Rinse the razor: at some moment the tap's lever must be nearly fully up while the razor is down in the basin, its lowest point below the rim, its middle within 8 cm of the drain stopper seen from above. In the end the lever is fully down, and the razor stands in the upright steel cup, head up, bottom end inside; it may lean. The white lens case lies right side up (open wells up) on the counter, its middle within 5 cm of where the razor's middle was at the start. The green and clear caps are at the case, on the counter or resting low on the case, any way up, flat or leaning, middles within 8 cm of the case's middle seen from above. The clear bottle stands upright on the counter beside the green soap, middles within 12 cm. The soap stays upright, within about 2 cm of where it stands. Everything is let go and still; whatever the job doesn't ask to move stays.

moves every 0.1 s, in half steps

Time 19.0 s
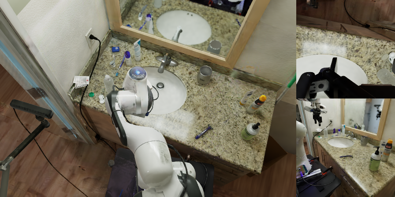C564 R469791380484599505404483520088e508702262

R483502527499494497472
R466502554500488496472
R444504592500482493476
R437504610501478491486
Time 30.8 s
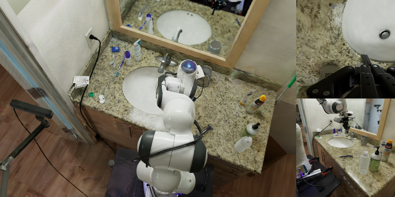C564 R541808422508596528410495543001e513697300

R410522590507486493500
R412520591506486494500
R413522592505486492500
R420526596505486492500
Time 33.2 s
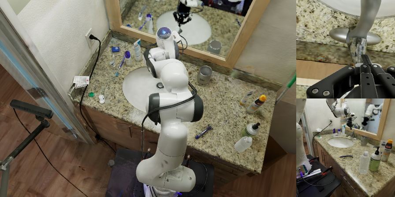C564 R522812480510593535403501526001e519715345

R502494508
R502494508
R502494508
R502494508
R502494508
R492496483
R480500457501502503500
R478504412491510511540
R483504389484516518540
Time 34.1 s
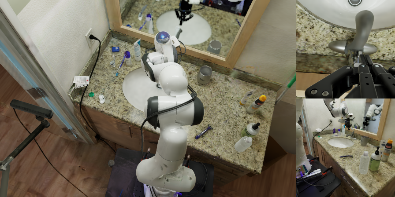C564 R519813469507595532405497531009e518710338

R518504381482516521538
R546510380483516520528
R571516384482516517519
R571516391483514515509
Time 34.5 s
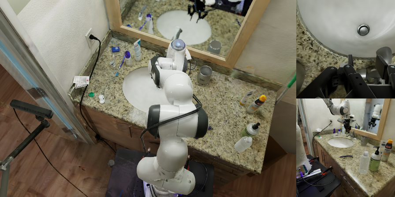C564 R529815445498598518410490543042e519703325

R573514397483514515500
R577516397481516514500
R577516397480516516500
R576516399480516516500
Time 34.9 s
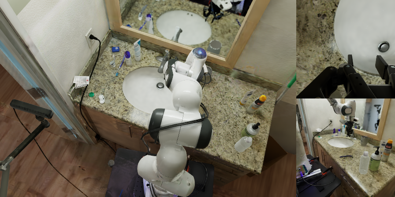C564 R546819424488599505418487556042e521701318

R577514397480516513500
R577514397478514512500
R576514399478514512500
R580516399478516512500
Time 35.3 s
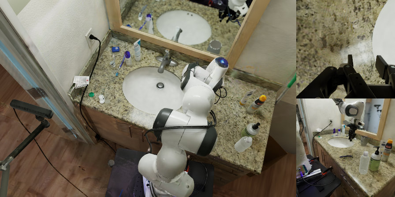C564 R563823402479597492427490567042e525700316

R580518399480514509500
R579518401483510508500
R575522401481512507500
R572528399477514509500
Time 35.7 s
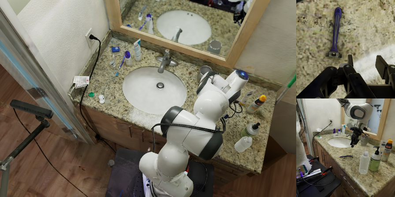C564 R579828380472594481434495575042e531702316

R547536423480512509500
R527540446484510506500
R506522475491504504500
R501504491
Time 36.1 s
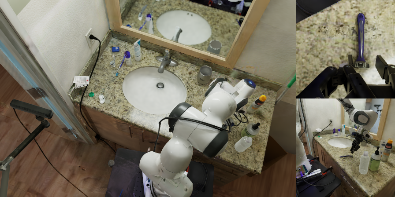C564 R584834371467591474439500579042e536704319

R501492503
R498494499
hold
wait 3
R490520494
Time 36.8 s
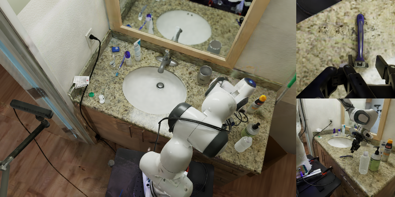C564 R583834371466590474439500579042e536704319

R481544488499502497500
R480556487
R483550489
R489532495
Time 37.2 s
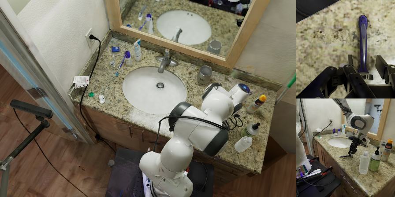C564 R580843368467591474439501579042e537705320

R492526497
R494514501
R499506502
R501500503502502501460
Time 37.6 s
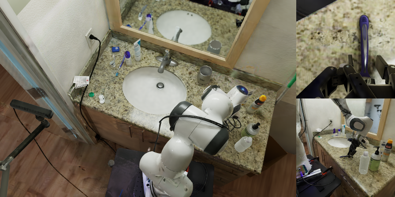C564 R579845367467591474439501580042e537705321

R501500503502502501460
R501500503502500501462
R501502503500500500472
R499502502500502500483
